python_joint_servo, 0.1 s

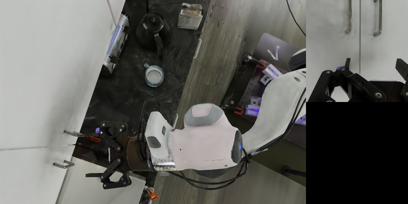R joints 43 11 3 -69 -31 147 31, 569 541 697, 83 45 -32, -48 88 0, 87. Camera 452 444 1462, 4 -11 -99, -90 -44 1
arm.servo_j([0.750, 0.190, 0.061, -1.199, -0.534, 2.559, 0.542])
arm.gripper.move(0.087)

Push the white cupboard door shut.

arm.servo_j([0.762, 0.112, 0.051, -1.307, -0.592, 2.581, 0.611])
arm.gripper.move(0.088)
